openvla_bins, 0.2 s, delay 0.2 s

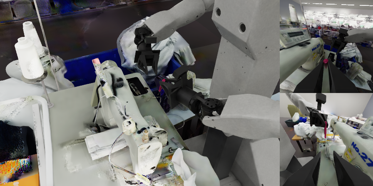R 46 -84 1008, 19 78 -60, -97 7 -22, 35. L 81 -36 889, -63 -45 64, 76 -51 39, 12. Camera 781, 0 -76 -65

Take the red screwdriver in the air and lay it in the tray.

132 135 116 119 130 126 101 128 128 128 128 128 128 14
